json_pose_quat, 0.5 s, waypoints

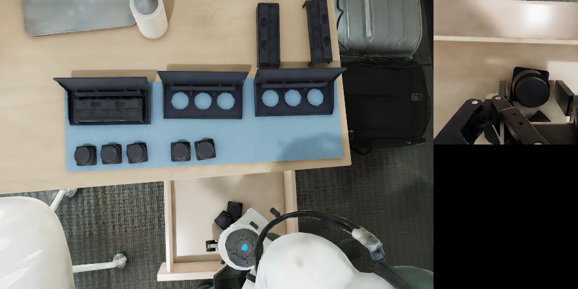R 313 169 -211, -17 3 -99, 17 99 0, 57. Camera 525 199 793, 6 -6 -100, -24 -97 4
{"arm": {"position": [0.313, 0.169, -0.211], "rotation": [0.086, -0.084, -0.993, -0.008], "gripper": 0.057}}

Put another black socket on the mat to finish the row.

{"arm": {"rotation": [0.088, -0.082, -0.993, -0.009], "gripper": 0.018}}
